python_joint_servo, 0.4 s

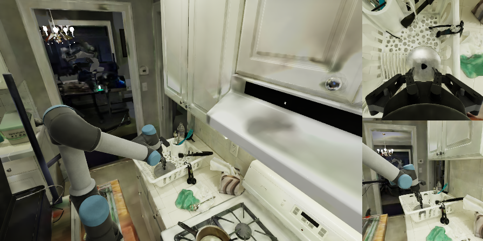R joints -182 -89 129 -145 -92 7, 474 106 126, 25 -4 -97, -18 -98 0, 50. Camera -112 -642 917, 64 62 -45, 70 -72 0
arm.servo_j([-3.185, -1.549, 2.250, -2.533, -1.604, 0.129])
arm.gripper.move(0.050)

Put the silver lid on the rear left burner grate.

arm.servo_j([-3.194, -1.437, 2.276, -2.671, -1.602, 0.120])
arm.gripper.move(0.010)
